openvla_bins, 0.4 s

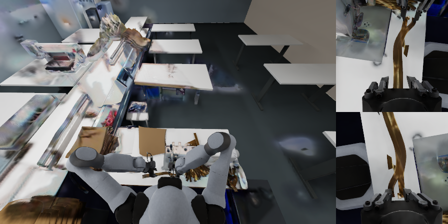R 72 558 1102, -9 63 77, 19 -75 63, 25. L -98 528 1091, 36 57 74, 13 75 -65, 42. Camera 1266, -2 -65 -76

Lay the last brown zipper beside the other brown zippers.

128 128 128 128 128 128 0 132 131 132 128 127 127 120
